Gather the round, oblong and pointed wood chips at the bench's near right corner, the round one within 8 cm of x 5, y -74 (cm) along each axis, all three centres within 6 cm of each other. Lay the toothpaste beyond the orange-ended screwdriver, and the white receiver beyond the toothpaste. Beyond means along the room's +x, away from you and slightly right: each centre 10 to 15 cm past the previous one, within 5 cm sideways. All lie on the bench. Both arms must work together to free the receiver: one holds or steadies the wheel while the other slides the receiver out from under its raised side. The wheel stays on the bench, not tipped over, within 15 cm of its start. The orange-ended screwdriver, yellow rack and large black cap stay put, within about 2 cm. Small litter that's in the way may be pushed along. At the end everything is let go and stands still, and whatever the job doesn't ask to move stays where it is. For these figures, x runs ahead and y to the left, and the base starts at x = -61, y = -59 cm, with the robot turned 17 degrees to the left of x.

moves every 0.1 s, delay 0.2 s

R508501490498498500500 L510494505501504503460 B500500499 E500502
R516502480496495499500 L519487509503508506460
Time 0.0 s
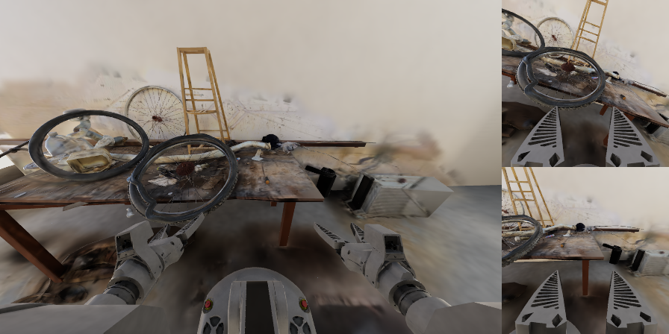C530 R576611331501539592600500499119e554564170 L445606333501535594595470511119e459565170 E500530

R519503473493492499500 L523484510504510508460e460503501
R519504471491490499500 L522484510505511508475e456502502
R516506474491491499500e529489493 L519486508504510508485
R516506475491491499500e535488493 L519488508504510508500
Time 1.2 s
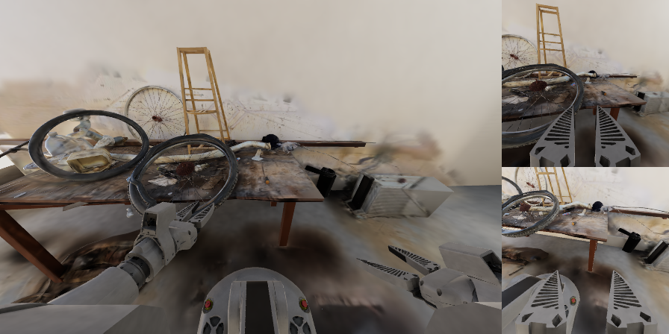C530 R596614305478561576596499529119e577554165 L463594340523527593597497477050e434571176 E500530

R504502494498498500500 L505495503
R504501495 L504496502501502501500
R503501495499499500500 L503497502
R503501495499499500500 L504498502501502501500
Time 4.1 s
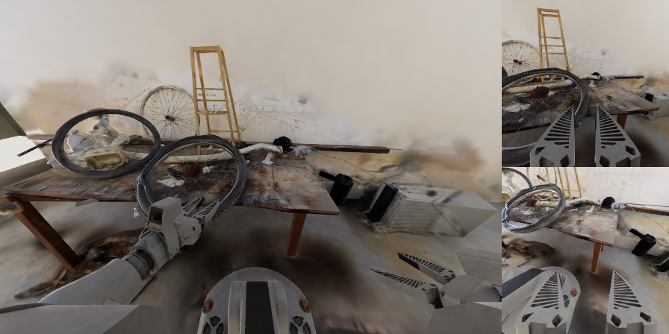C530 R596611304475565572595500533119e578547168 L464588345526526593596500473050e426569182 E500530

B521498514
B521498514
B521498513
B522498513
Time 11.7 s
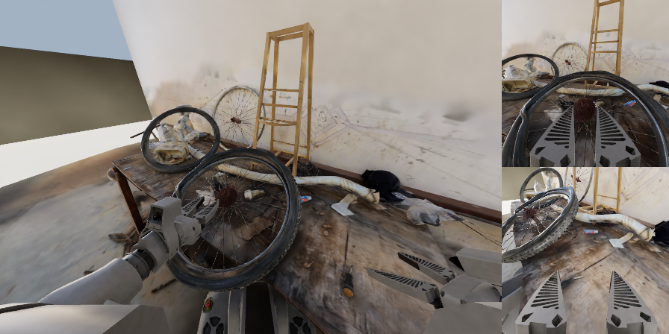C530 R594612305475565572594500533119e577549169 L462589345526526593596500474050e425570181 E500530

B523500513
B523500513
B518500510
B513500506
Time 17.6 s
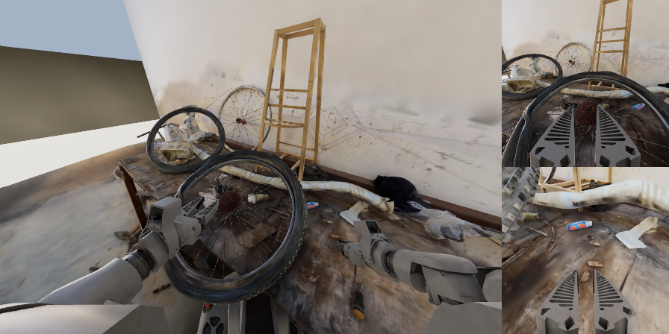C530 R584640342495574567600502505037e603580208 L461588347525526593597500474050e426569183 E500530

hold
hold
hold
R501501500500500500495
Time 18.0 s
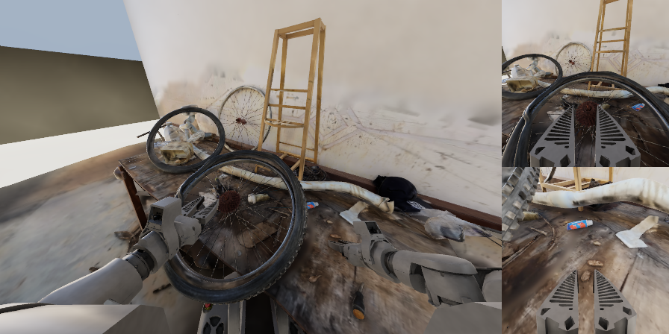C530 R584640342495575566600502505037e603579207 L461588347525526593597500474050e426569183 E500530

R500502500500500500495
R499502500499500500495
R500501500499500500495
R499501500500500500495
R499501500500500501495
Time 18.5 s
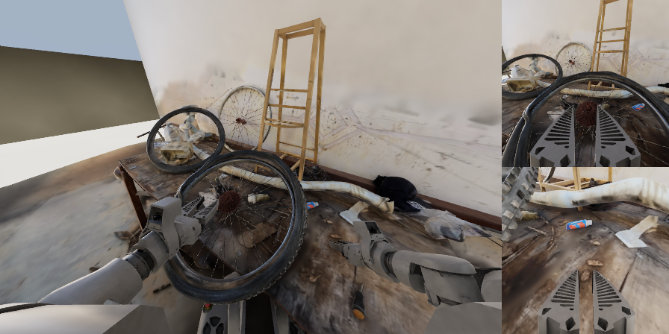C530 R584640342496575566600502505030e603579208 L461588347525526593597500474050e426569183 E500530

R498501500500500501495
R498501499500500500495
R498501499500500500495
R498501499499500501495
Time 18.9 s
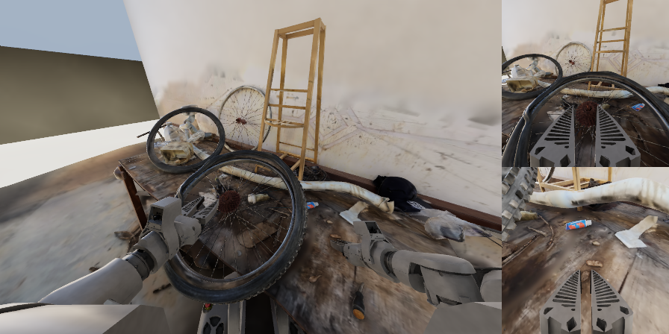C530 R584640342496575567600502504022e603579208 L461588347525526593597500474050e426569183 E500530

R498501499499500501495
R500501500500500500495
R500501500500500500495
R500501500500500500495
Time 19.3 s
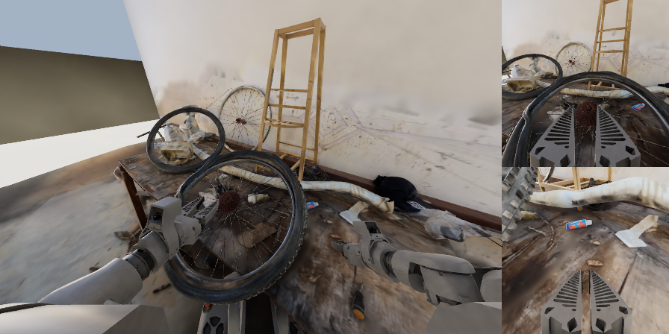C530 R584640342496575566600502504017e603580208 L461588347525526593597500474050e426569183 E500530

R500491497500500500509
R500481493
R502471482
R502467471
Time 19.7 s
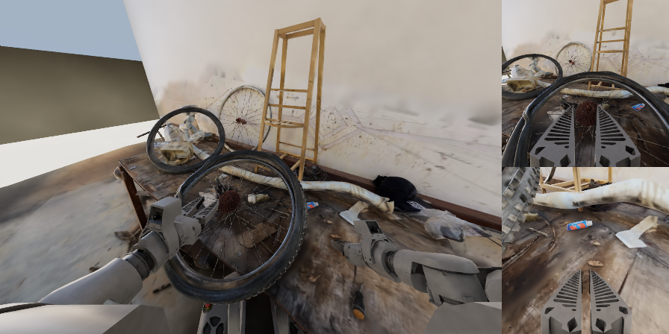C530 R584638341495575566600503504017e603579207 L461588347525526593597500474050e426569183 E500530

R501483478e503482482
R499498490e505489493
hold
R501498501
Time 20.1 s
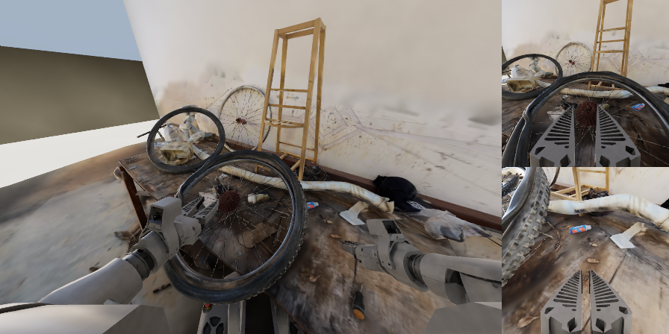C530 R584629333495575566600503505017e603574201 L461588347525526593597500474050e426569183 E500530

R501498502
R501498502
R501499501
hold
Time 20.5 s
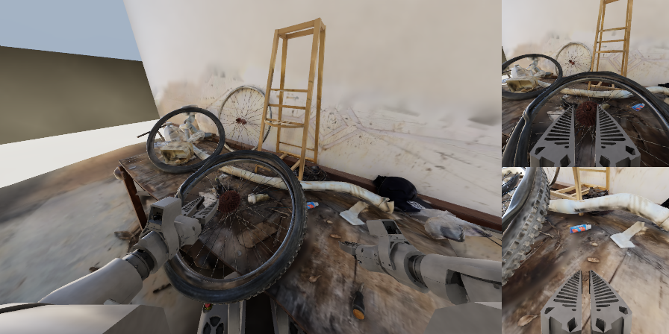C530 R584629333495575566600502504017e603573200 L461588347525526593597500474050e426569183 E500530

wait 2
R506500487
R511500473500499500500
R506504475
R506505472499499501500
R510502469e480452460
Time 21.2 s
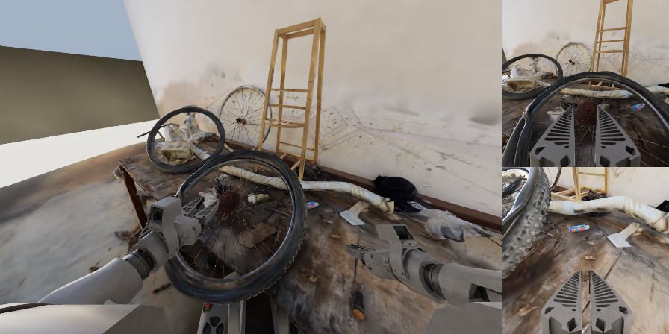C530 R587628328495574567600502505017e600567192 L461588347525526593597500474050e426569183 E500530

R511504462499499501500
R512505461499498501500
R513505461
R515505461499500500500
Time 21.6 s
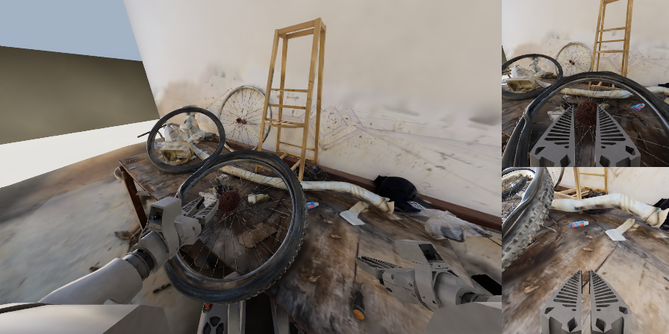C530 R591627317492573568600502509017e592551179 L461588347525526593597500474050e426569183 E500530

R514505461500499501500e459471483
R515505461500498501500e456482488
R516504463
R515503464501500501500
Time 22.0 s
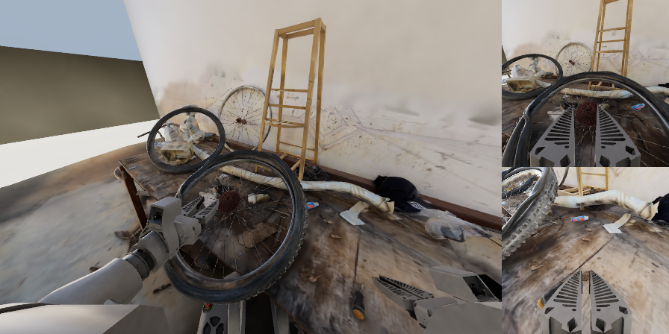C530 R596628303489572568599502513017e579536170 L461588347525526593597500474050e426569183 E500530

R514504463501499501500e466497498
R515505463501498500500e466507500
R517503467
R516502468501499500500
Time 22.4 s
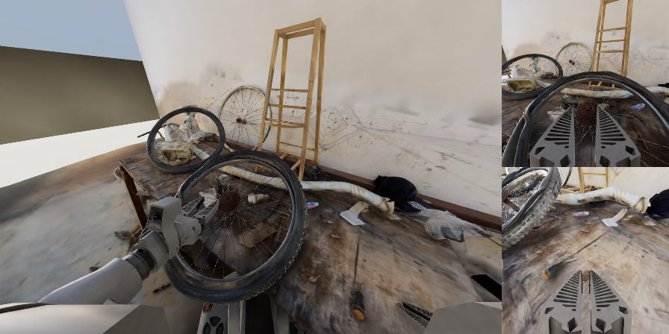C530 R601629288486572568599503516017e566532168 L461588347525526593597500474050e426569183 E500530

R515503466501498500500e484509503
R515505465e484514504
R515505468502500500500
R514505468501499500495
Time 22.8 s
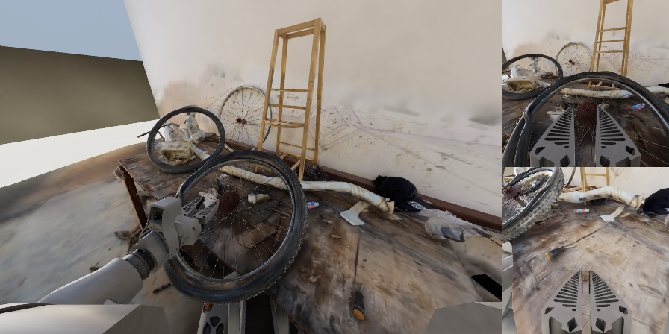C530 R607630274484571569598503519016e559533168 L461588347525526593597500474050e426569183 E500530

R513507471501498500495
R500500500500500500495
R500500500500500500495
R500502493500499501495
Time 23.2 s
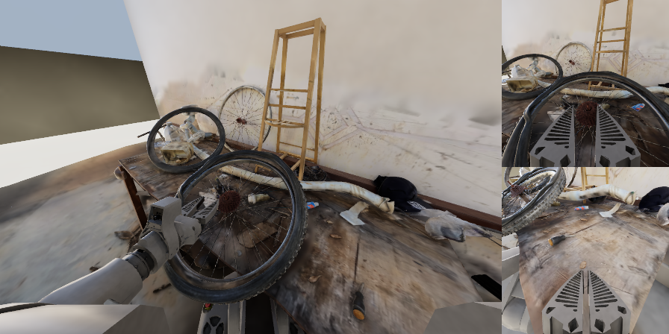C530 R612632264483570570598503521008e558536168 L461588347525526593597500474050e426569183 E500530

R502503494
hold
hold
R500500501500501500509
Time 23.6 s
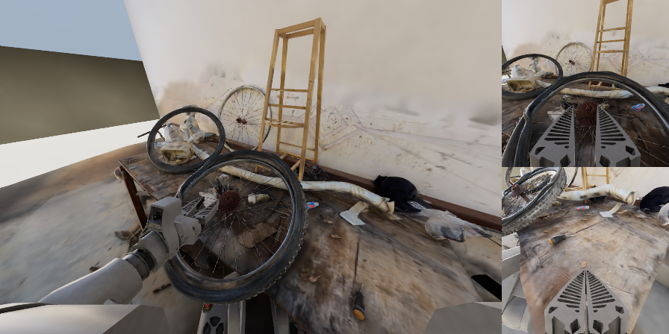C530 R611632262482570569598503522000e558536168 L461588347525526593597500474050e426569183 E500530

R497503511500503500535
R494506518499505501535
R493507518499505501518
R494506514499505500500
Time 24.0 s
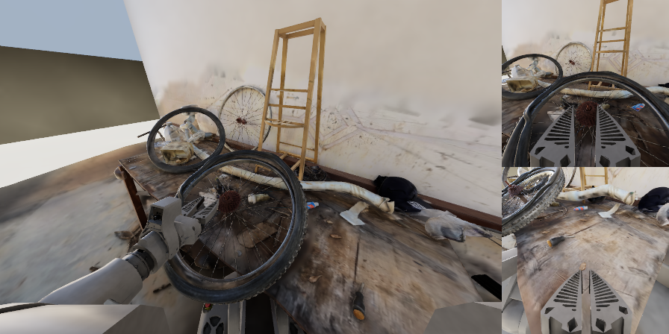C530 R611632265484570570598503519025e557536168 L461588347525526593597500474050e426569183 E500530

R495505511500504500500
R497503506
R498503505
R498505506
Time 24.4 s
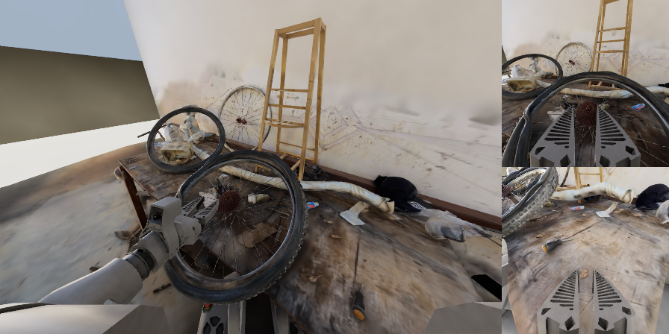C530 R609634271488570571599504514034e554537169 L461588347525526593597500474050e426569183 E500530

R498505506499501501500
R498503505
R498503504
R498504504
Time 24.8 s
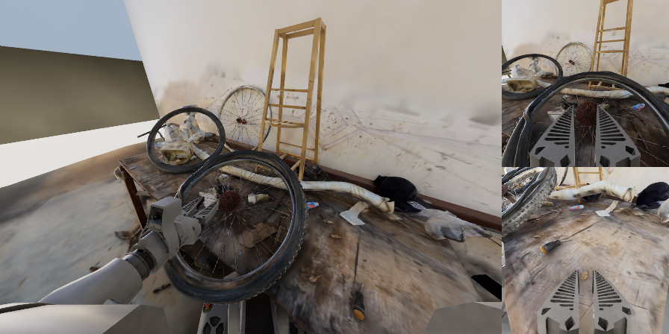C530 R608636272488570570599504513034e555538169 L461588347525526593597500474050e426569183 E500530

R499504503
R499503501
R499503500
R500504500
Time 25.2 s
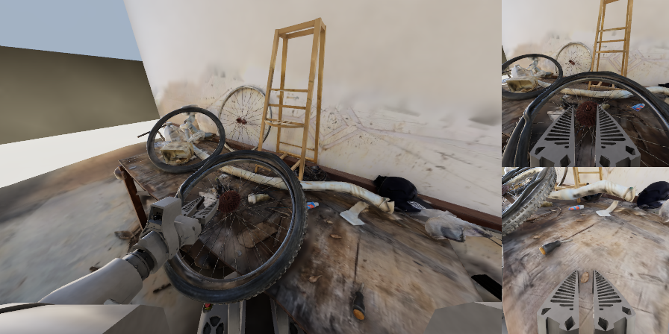C530 R608636273488570570599504513034e555539169 L461588347525526593597500474050e426569183 E500530

R500504500
R500503500
R500502500
R500502500
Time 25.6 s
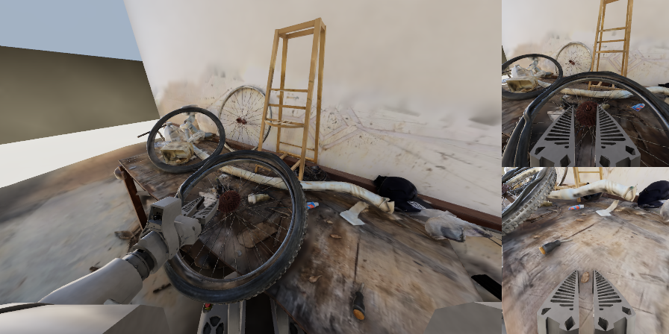C530 R607637274488570570599504513034e555539169 L461588347525526593597500474050e426569183 E500530

R500502500
R500502499
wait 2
R501502500500501500495
R501502500500501500495
R500501500500500500495
